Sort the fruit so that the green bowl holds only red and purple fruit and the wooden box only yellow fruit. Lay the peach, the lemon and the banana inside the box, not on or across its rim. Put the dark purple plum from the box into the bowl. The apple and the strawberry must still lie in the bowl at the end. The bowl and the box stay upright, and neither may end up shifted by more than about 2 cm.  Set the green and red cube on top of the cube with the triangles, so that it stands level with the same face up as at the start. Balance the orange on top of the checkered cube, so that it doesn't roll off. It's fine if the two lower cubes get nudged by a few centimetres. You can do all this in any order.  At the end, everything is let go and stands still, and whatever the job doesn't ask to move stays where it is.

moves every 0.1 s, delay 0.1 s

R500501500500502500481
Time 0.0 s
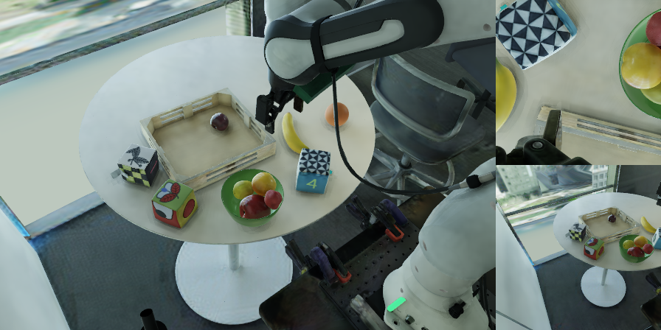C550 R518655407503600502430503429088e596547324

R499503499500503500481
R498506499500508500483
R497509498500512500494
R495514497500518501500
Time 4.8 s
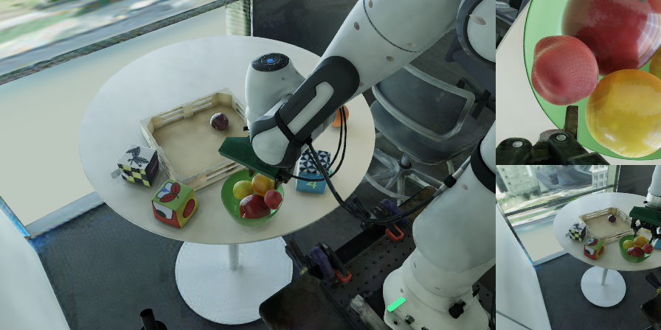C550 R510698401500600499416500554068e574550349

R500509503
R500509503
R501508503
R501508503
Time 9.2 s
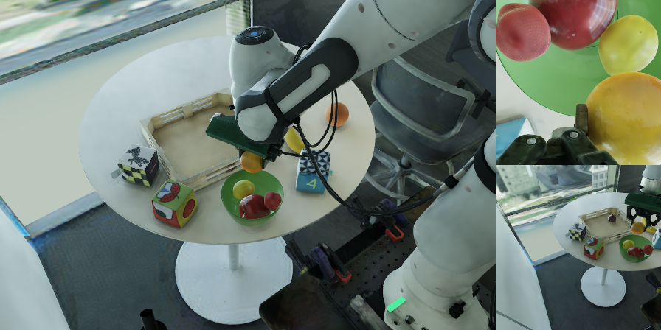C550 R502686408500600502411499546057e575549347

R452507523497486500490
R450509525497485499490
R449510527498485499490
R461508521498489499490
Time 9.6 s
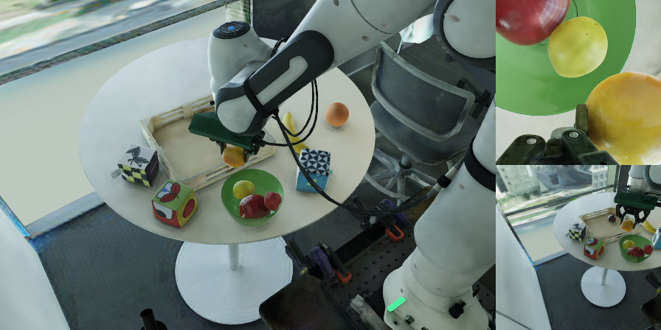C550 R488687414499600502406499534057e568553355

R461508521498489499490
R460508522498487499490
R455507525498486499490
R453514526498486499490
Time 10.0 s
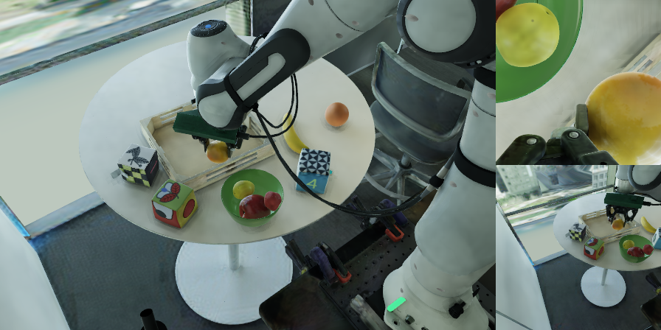C550 R480689418499600501403499526057e562558362

R453521526498486499490
R461522522498488499490
R467530520499490499490
R473533518499492499490
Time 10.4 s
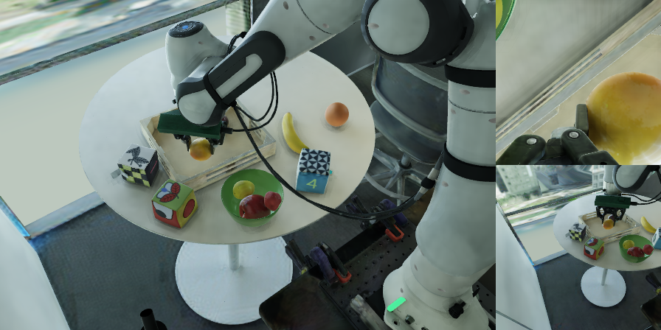C550 R467695424500600501401499514057e555566371

R480528515499493499490
R485527512499495500490
R488524510500496500490
R491522509500497501490
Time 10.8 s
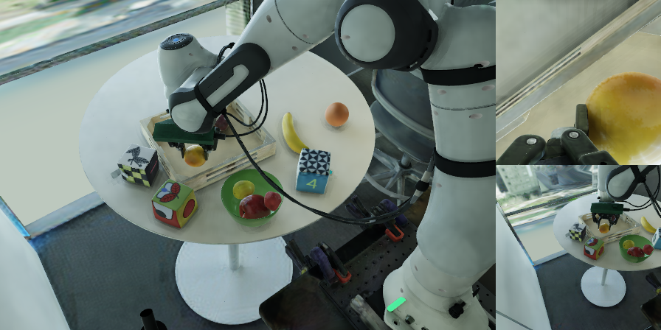C550 R465703426501600500401501510057e550571375

R491519509501497502490
R491514508501497502490
R491511508501497502490
R491509508501498502490
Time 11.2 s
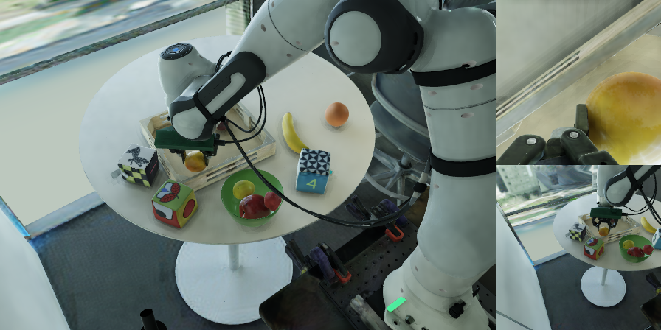C550 R464709426502600499400502510057e548575377

R492509508
R492510508
R493508507
R492508507
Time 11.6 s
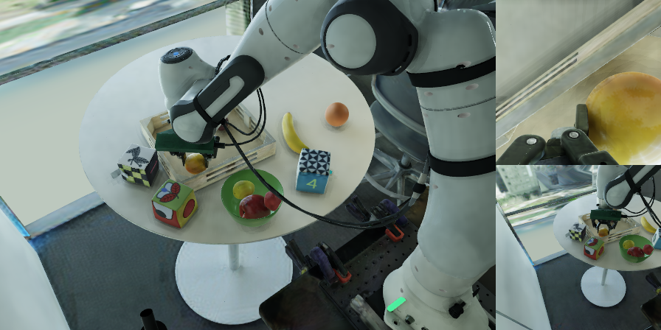C550 R464711426502600499400502509057e547576378

R492507507
R492505507
R493503507
R493503507501498502514
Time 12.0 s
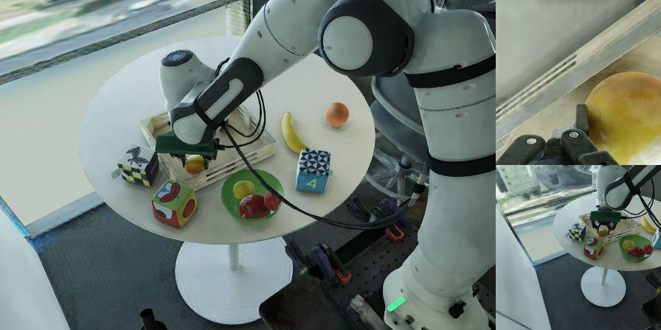C550 R464712426502600499400502509057e546577378

R493503507501498502513
R493503507501498502513
R493503507501498502507
R494502506
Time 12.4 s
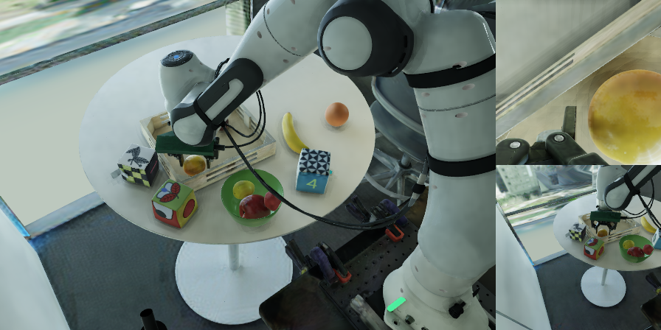C550 R463713427501600500400501509070e546577379

R496501504
R498500502
hold
hold
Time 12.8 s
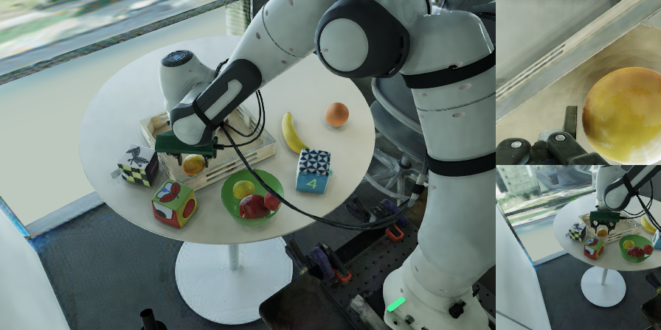C550 R462713428500600500400500507069e546578379

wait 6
R501497499
R501494499
R501483499
R501473499
R507461501
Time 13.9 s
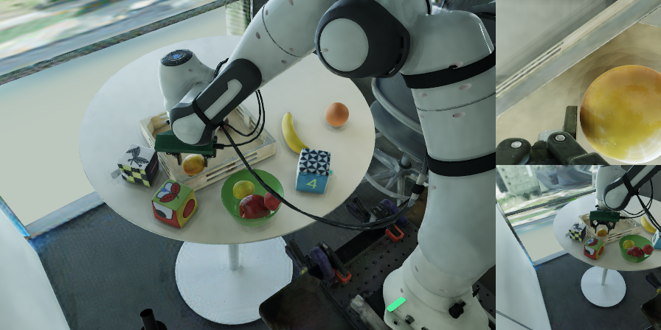C550 R462712428499600501400499507069e546578379

R514452501499499499500
R529452503498498498500
R542456505496497498500
R552469507496496498500
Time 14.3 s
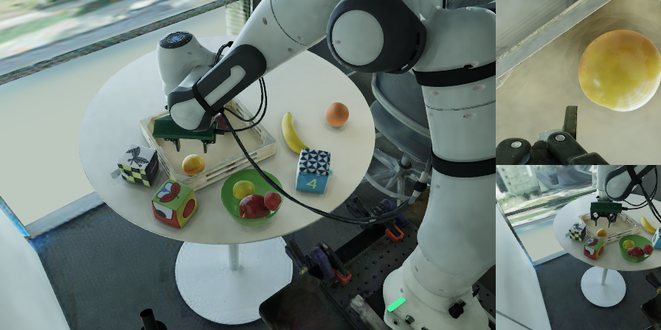C550 R463701433499600504400499505069e549573376

R556480507496496499500
R557488506496495499500
R541493498496497499500
R538495498496497500500
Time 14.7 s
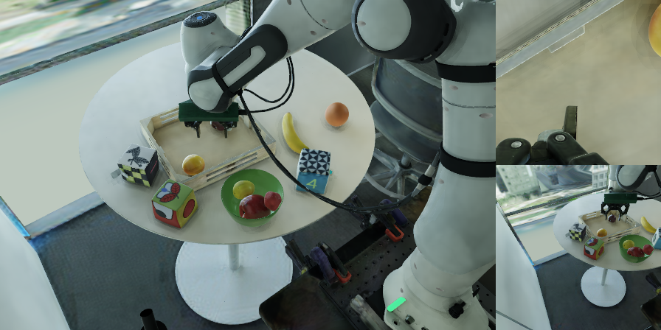C550 R479696440501600503400501500069e557566375

R537495500497496501500
R542495504497495501500
R536495504498497502500
R538494506498497502500
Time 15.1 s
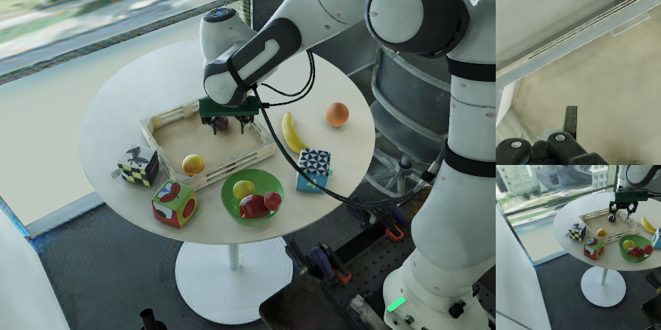C550 R488696442502600502400502495069e561564375

R539495506498496502500
R543495508498496502500
R536495505498497502500
R537495506499497502500
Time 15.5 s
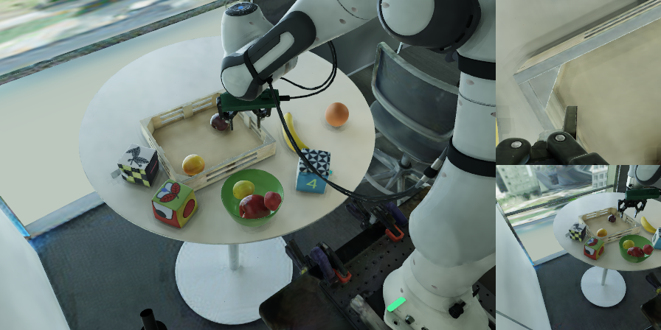C550 R499696447502600501400502491069e566563375

R538495507499496502500
R542495509499496502500
R535495506499497502500
R536496507499497502500
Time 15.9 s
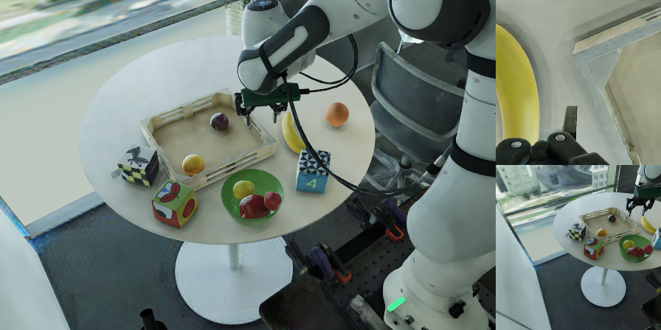C550 R510696452502600501401502486069e570561375

R534496506499497502500
R533497505499497502500
R529497504499497502500
R524498502499498502500
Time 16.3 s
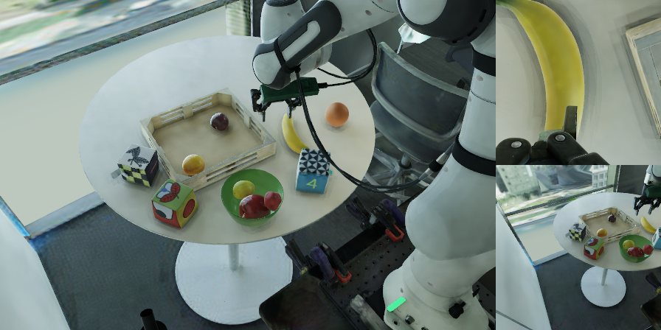C550 R520696456502600501402502482069e573561375

R519498500499498502500
R516498499499499503500
R513498498
R512497498499500502500
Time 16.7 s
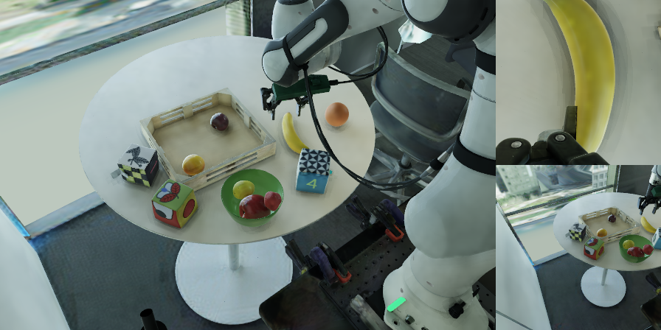C550 R526697458502600501402502480069e575560376

R511497497
R509498497499500502500
R509499497
R508500497
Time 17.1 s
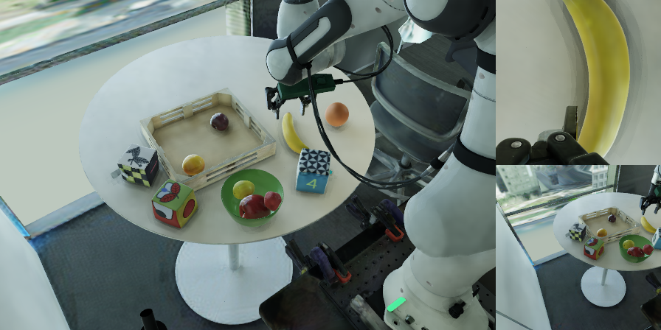C550 R529697459502600501402502479069e575560376

R506499496
R503499495
R501499495
R501498495
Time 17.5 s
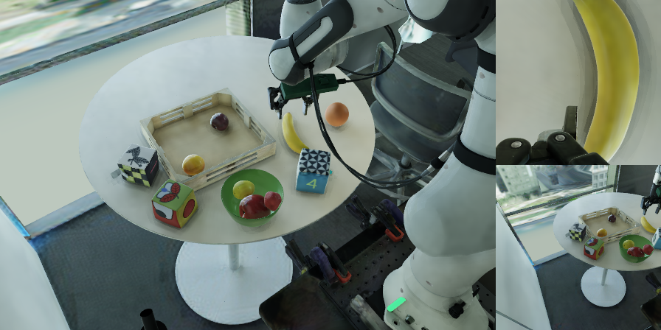C550 R530697460502600501402502479069e576560376

R501498495
R501498495
R501497496
R500497497
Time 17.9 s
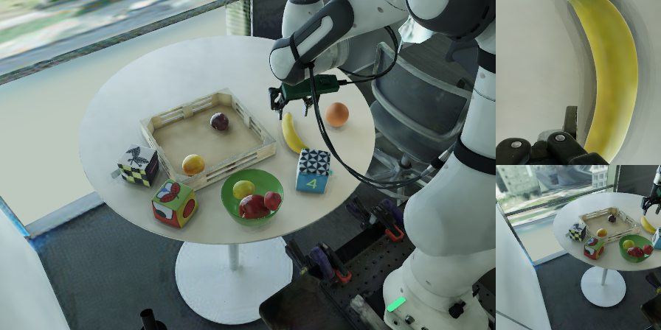C550 R531698459501600500402501479069e576560376

R499497498
R499498499
R499500499
hold
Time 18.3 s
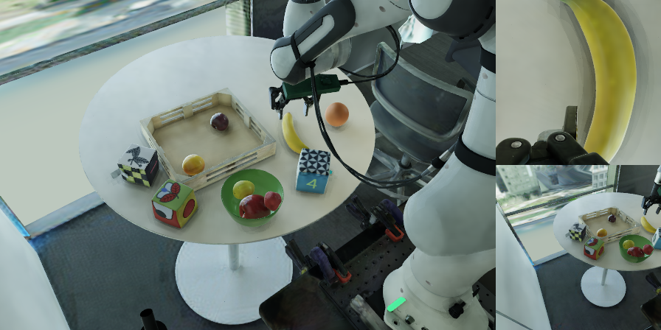C550 R531697458500600500402500479069e576560375

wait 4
R500504502
R499508502
R499517503
R499526505
R499536507
R500540508
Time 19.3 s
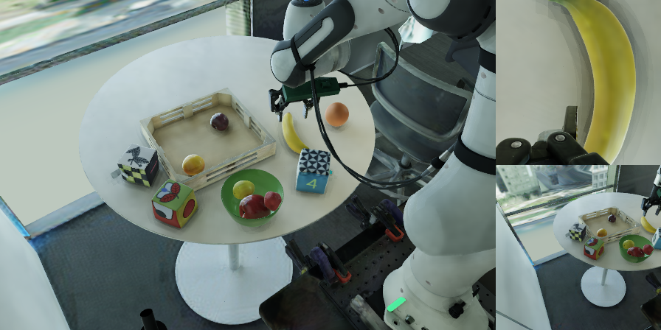C550 R530699458499600500402499479069e576561376

R501535509
R500531510
R500526511
R499523511
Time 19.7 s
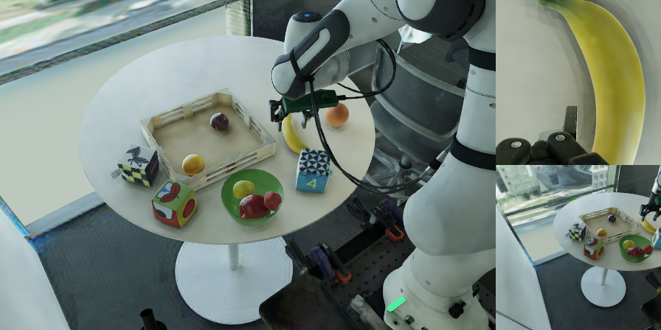C550 R530708458498600499402498480069e575564382

R499520511502499497500
R499518510502500497500
R499517509501500497500
R500516509501500497500
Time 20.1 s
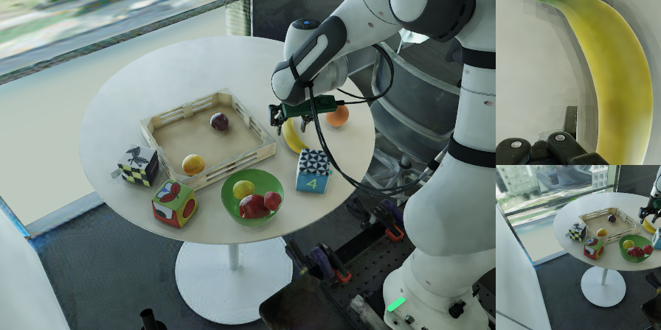C550 R530713458498600499402497480069e574567384

R500515509501500497500
R500514509502500497500
R500514508502500497500
R499511508502500497500
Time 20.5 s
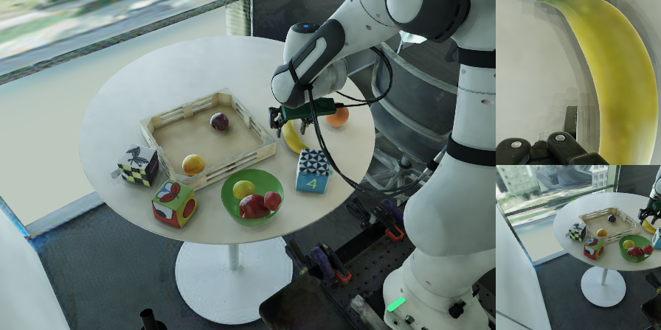C550 R530715458498600499402497480069e574568386

R499509508501500497500
R500507508501500497500
R500506508501500497500
R500506507501500497500
